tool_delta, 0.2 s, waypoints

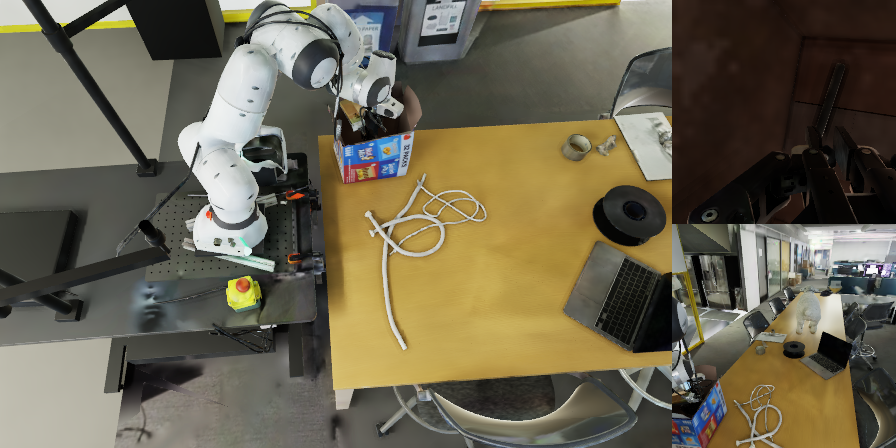R 100 1215 902, -10 94 -31, -30 27 91, 17. Camera 1319, 0 89 45, 100 1 0

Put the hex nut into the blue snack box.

R498500506503501500483
